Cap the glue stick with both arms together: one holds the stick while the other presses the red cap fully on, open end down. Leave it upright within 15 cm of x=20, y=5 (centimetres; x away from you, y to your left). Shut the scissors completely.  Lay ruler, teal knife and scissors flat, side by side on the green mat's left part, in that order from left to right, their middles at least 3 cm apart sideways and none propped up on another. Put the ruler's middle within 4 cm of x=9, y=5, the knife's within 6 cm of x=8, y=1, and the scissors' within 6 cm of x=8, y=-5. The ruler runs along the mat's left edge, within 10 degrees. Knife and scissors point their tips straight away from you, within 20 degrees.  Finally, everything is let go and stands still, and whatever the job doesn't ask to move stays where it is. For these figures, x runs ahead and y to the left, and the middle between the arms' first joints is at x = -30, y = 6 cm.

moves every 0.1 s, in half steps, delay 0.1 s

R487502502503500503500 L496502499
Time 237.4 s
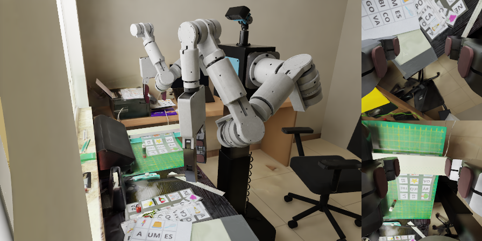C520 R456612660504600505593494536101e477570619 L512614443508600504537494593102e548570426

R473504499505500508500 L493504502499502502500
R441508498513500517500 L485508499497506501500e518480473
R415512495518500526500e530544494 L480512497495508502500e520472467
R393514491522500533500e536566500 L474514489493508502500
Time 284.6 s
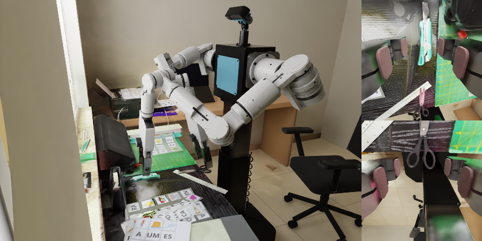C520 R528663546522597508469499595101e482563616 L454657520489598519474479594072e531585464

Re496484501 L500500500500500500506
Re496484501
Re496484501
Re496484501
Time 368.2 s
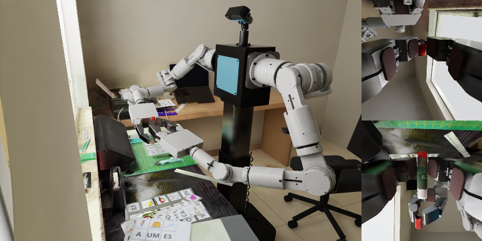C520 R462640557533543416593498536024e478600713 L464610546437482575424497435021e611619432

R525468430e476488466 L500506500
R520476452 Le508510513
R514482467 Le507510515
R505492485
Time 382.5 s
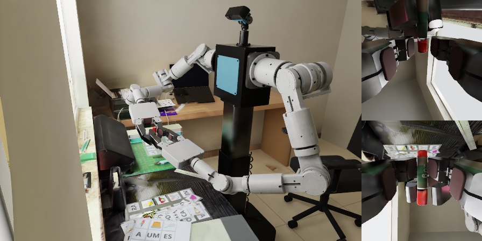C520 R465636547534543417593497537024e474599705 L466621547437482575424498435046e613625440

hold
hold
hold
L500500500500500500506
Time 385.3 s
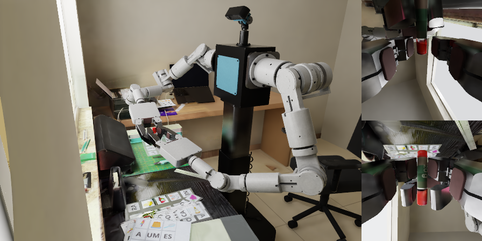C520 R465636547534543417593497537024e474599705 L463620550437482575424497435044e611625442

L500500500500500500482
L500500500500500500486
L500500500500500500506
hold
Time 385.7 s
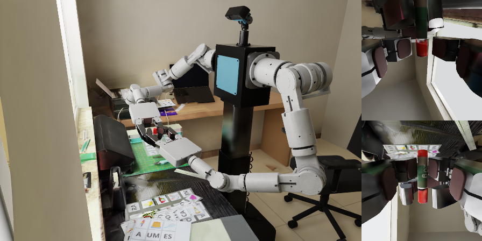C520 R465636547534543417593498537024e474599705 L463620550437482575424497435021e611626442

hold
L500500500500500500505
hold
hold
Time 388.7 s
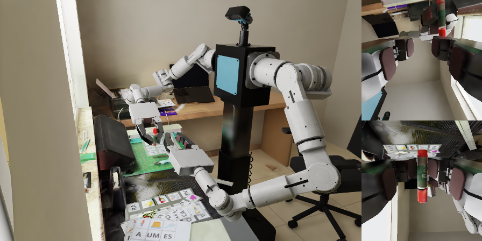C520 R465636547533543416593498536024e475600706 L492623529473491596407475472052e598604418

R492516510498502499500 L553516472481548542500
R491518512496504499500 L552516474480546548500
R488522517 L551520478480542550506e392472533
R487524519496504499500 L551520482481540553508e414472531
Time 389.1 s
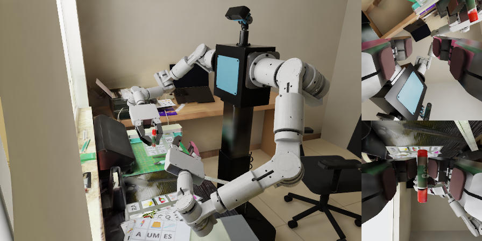C520 R463639549532542415594498535024e477601708 L506628524510505599418443511059e574597421

R482528519494504498500 L548520483480540555500
R485534524497504497500 L550526484477540553500
R481534523497506497500 L550526486475536553511
R480538525494506498500 L545526493475534553510
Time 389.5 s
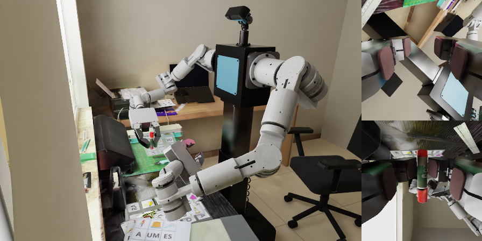C520 R460645554530538412595498532024e481605711 L518635520532531590454422543066e564595426

R480538527494506498500 L545532493470534549500
R480538527495506496500 L544532497469532544500e499504504
R480536527495506496500 L549536494464534540500e492494499
R482536526497506497500 L547538494460534534500
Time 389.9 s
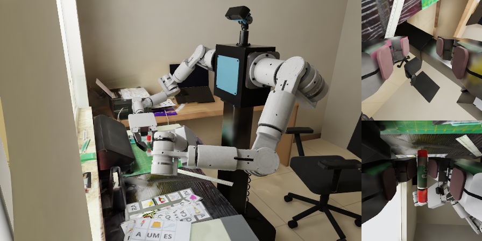C520 R455652559526534410596498527024e486608713 L528643519537563569494428569063e562598431

R484532522496504499500 L546538495456534529500
R484530520494504498500 L544540497453532524500
R486526516497504497500 L543542499452534517500
R491524514497504497500 L543542499452534510500
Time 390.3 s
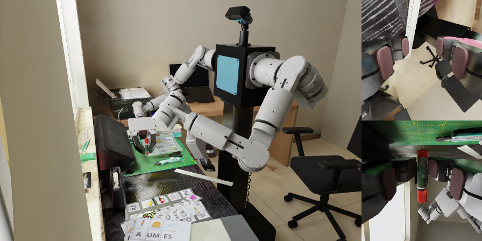C520 R451659564524531408597497525024e489611713 L537652518537587533523457587063e552594438

R495520507 L542540502453530502500e411470593
R499522504 L542542502450528497500e418482621
R499518502 L537542498453526494500
R500516500 L535538502459522490500
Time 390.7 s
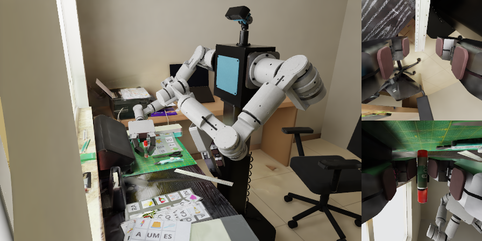C520 R451663564523530407597497524024e490612712 L546662518540591492542489590062e537591456

R500510500 L526532503479512494505
R500506500e495496502 L518528498494504498500e520542528
L510516495e521538512
L508504503
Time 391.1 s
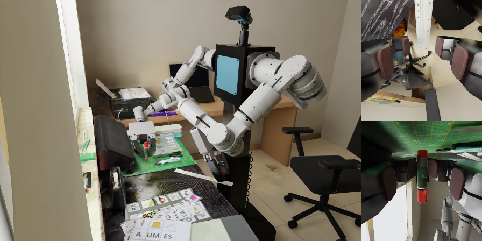C520 R452664564524529407597496524024e490612711 L550668517543588480545498589062e535594468

L500500500500500500506
hold
hold
hold
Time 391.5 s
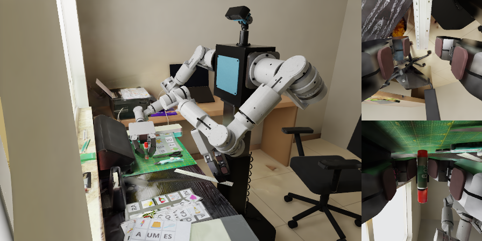C520 R451664564524529407597497524024e490612711 L550668517543588480545498589063e536596469

L500500500500500500505
hold
hold
hold
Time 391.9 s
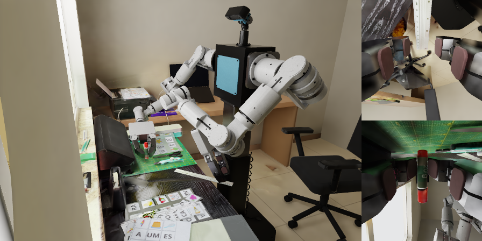C520 R451664564524529407597497524024e490612711 L550668517543588480545498589063e536596469

L500500500500500500505
hold
hold
hold
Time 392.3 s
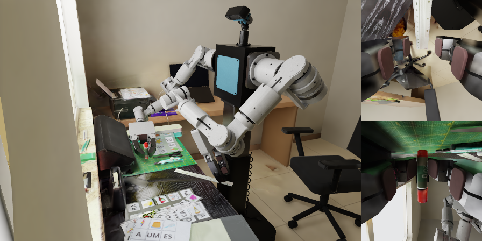C520 R451664564524529407597497524024e490612711 L550668517543588480545498589065e536596469

hold
hold
hold
L500500500500500500505
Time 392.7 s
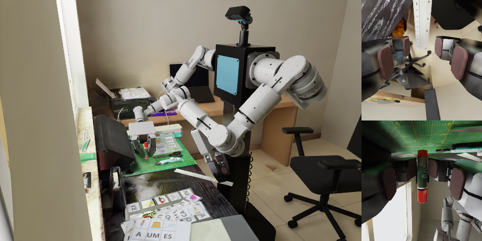C520 R451664564524529407597497524024e490612711 L550668517543588480545498589066e536596469

hold
hold
hold
L500500500500500500506
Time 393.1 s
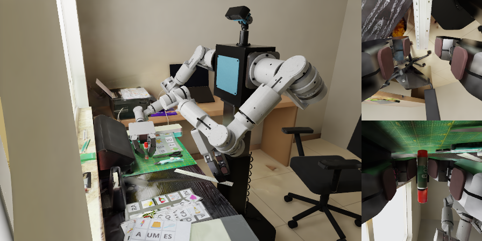C520 R451664564524529407597497524024e490612711 L550668517543588480545498589066e536596469

hold
hold
hold
L500500500500500500505
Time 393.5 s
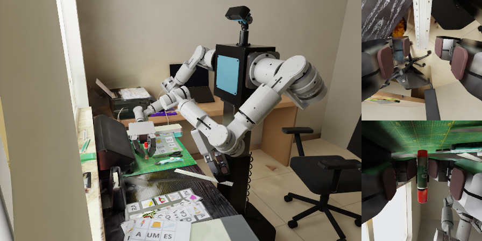C520 R451664564524529407597497524024e490612711 L550668517543588480545498589067e536596469

hold
hold
hold
L500500500500500500507
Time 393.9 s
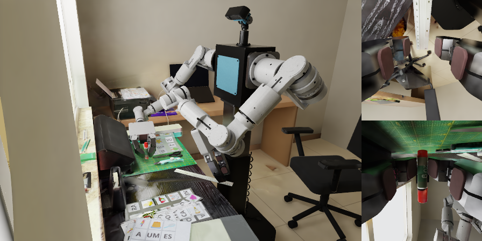C520 R451664564524529407597497524024e490612711 L550668517543588480545498589066e536596469

hold
hold
hold
hold
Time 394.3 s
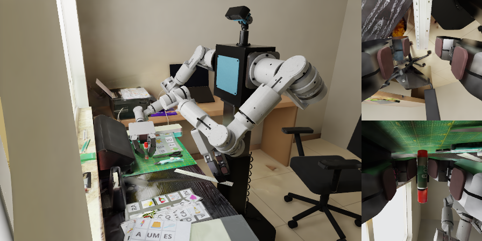C520 R451664564524529407597497524024e490612711 L550668517543588480545498589068e536596469

hold
hold
hold
hold
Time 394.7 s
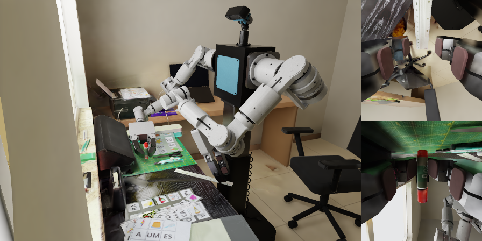C520 R451664564524529407597497524024e490612711 L550668517543588480545498589068e536596469

hold
hold
hold
hold
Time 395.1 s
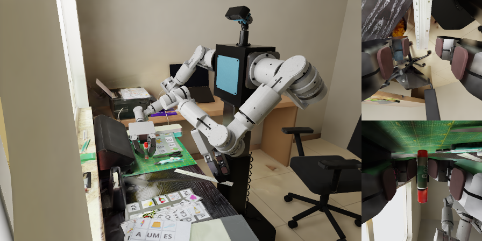C520 R451664564524529407597497524024e490612711 L550668517543588480545498589068e536596469

hold
hold
L500500500500500500505
hold
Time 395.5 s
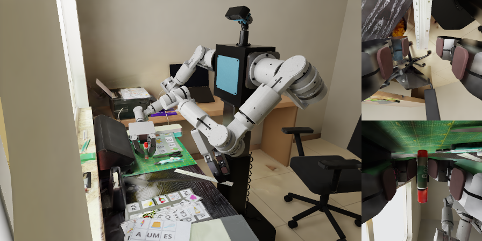C520 R451664564524529407597497524024e490612711 L550668517543588480545498589068e536596469

hold
hold
L501500498500500500506
hold
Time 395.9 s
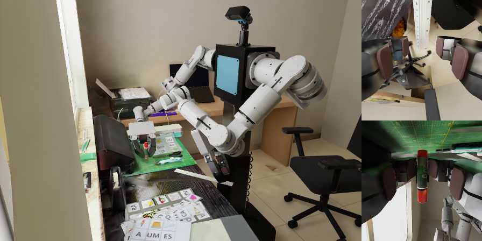C520 R451664564524529407597497524024e490612711 L550668517543588480545498589068e536596469

hold
hold
L500500500500500500505
hold
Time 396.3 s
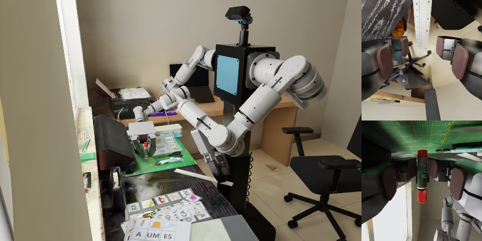C520 R451664564524529407597497524024e490612711 L550668517542588480545498589068e536596469

hold
hold
L500500500500500500505
hold
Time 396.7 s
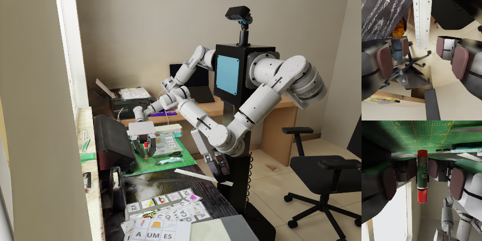C520 R451664564524529407597497524024e490612711 L550668517542588480545498589068e536596469

hold
hold
hold
hold
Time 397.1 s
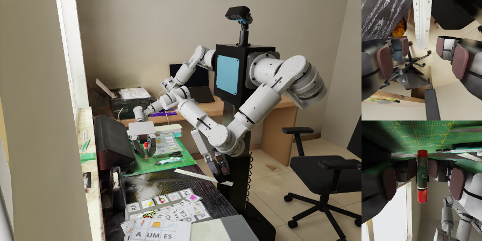C520 R451664564524529407597497524024e490612711 L550668517542588480545498589067e536596469

hold
hold
hold
hold
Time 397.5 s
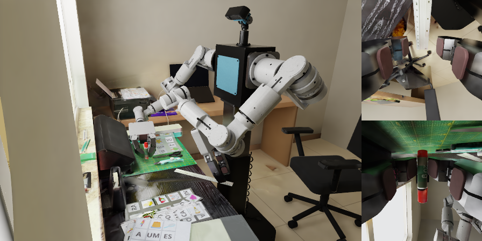C520 R451664564524529407597497524024e490612711 L550668517542588480545498589067e536596469

hold
hold
hold
hold
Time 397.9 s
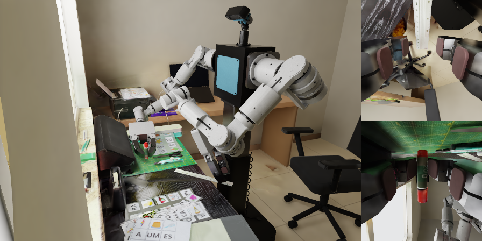C520 R451664564524529407597497524024e490612711 L550668517542588480545498589066e536596469

hold
L500500500500500500505
hold
hold
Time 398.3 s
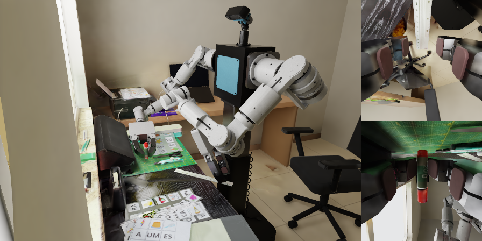C520 R451664564524529407597497524024e490612711 L550668517542588480545498589064e536596469

hold
L500500500500500500507
hold
hold
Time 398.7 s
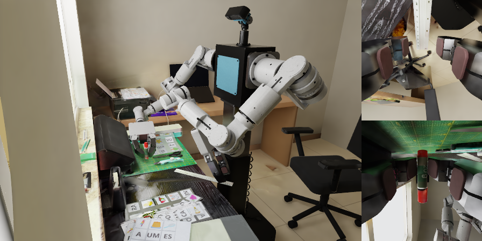C520 R451664564524529407597497524024e490612711 L550668517542588480545498589064e536596469

hold
L500500500500500500505
hold
hold
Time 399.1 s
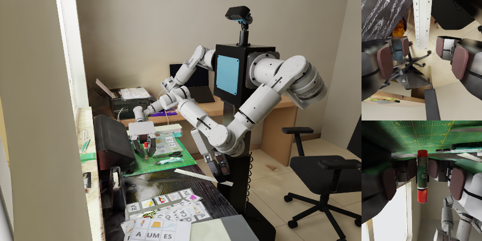C520 R451664564524529407597497524024e490612711 L550668517542588480545498589062e536596469

hold
L500500500500500500505
hold
hold
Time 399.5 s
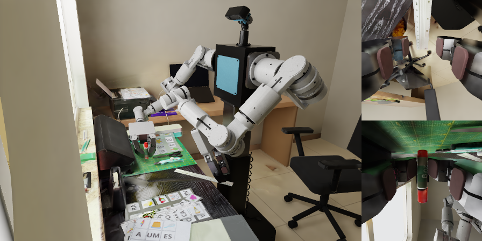C520 R451664564524529407597497524024e490612711 L550668517542588480545498589062e536596469

hold
L500500500500500500505
hold
hold
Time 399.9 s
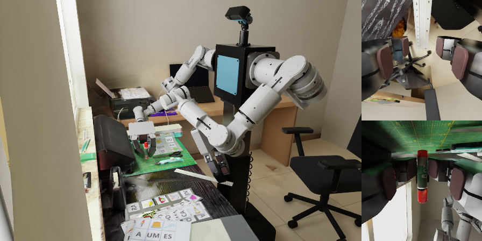C520 R451664564524529407597497524024e490612711 L550668517542588480545498589063e536596469

hold
hold
hold
hold
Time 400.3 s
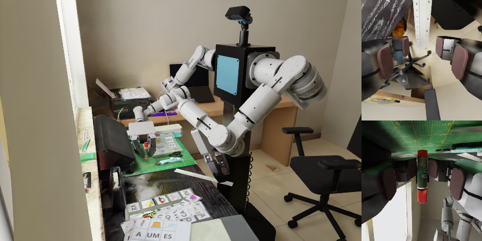C520 R451664564524529407597497524024e490612711 L550668517542588480545498589062e536596469

L500500500500500500506
hold
hold
hold
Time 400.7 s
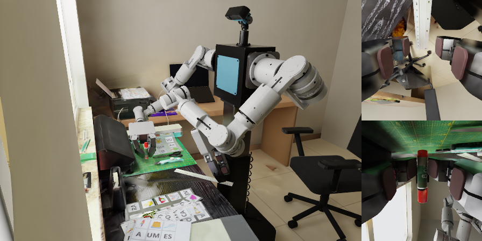C520 R451664564524529407597497524024e490612711 L550668517542588480545498589062e536596469

L500500500500500500506
hold
hold
hold
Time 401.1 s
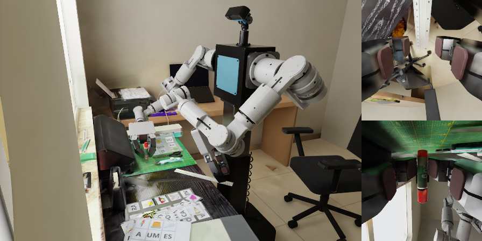C520 R451664564524529407597497524024e490612711 L550668517542588480545498589063e536596469

hold
hold
hold
hold
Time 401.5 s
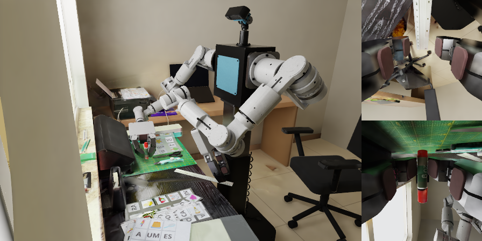C520 R451664564524529407597497524024e490612711 L550668517542588480545498589064e536596469

hold
hold
hold
hold
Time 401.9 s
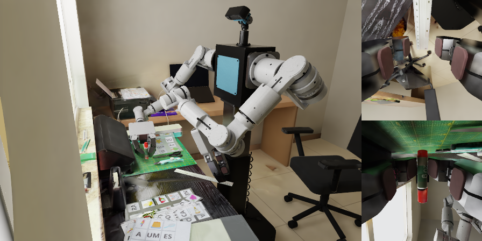C520 R451664564524529407597497524024e490612711 L550668517542588480545498589065e536596469

R500510500 L508508496500500500488
R501518498497500501500 L515516493500502500485
R499522497 L522532487e532542499
R501520498498500499500 L526544486e544554497
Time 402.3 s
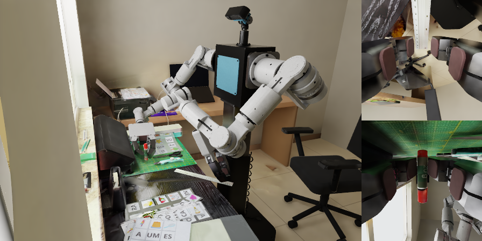C520 R450667564523529407597498524024e490613710 L553671515542589480546498589050e538599468

R500516500 L526538492
R501512498 L519530494
R501506498 L510516497
L503504499e512516509
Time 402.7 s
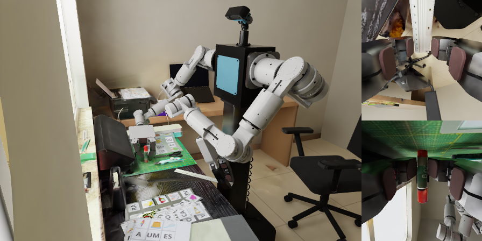C520 R450669564523528407597497524024e491614708 L557677514543588480546498589047e543605467

L500500500500500500485e510514508
L501500503500500500481
L500500500500500500506
hold
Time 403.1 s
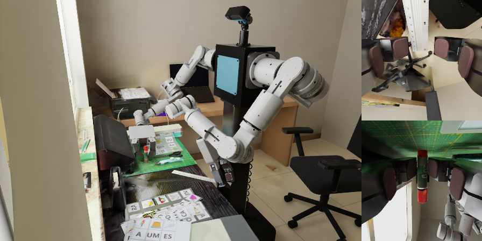C520 R450669564523528407597498524024e491614708 L557678514542588480546498589026e545607468

hold
L500500500500500500507
hold
hold
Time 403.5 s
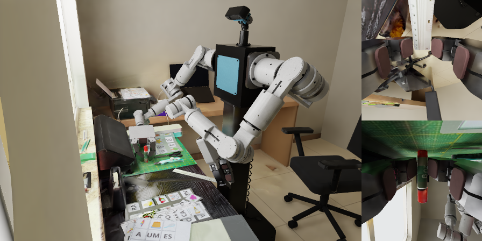C520 R450669564523528407597498524024e491614708 L557678514542588480546498589029e545607468

L500500500500500500507
hold
hold
L500500500500500500505
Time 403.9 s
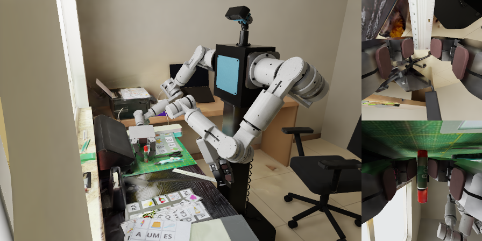C520 R450669564523528407597498524024e491614708 L557678514542588480546498589030e545607468

L500500500500500500505
L500500500500500500505
hold
hold
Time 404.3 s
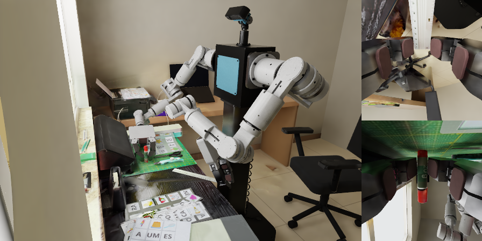C520 R450669564523528407597498524024e491614708 L557678514542588480546498589031e545607468

hold
hold
hold
hold
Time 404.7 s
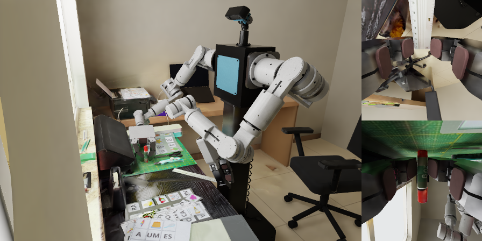C520 R450669564523528407597498524024e491614708 L557678514542588480546498589031e545607468

L500500500500500500505
hold
L500500500500500500505
hold
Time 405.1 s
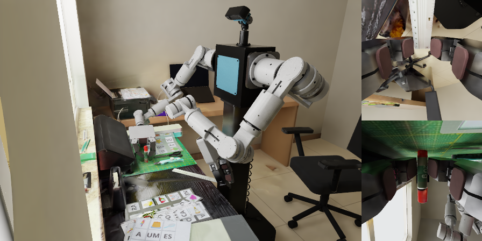C520 R450669564523528407597498524024e491614708 L557678514542588480546498589030e544607468

hold
R500500500500500500527 L500488500
R500500500500500500527 L500476500
R500500500500500500508 L494456511501494503500
L487440519500490506500e492500533
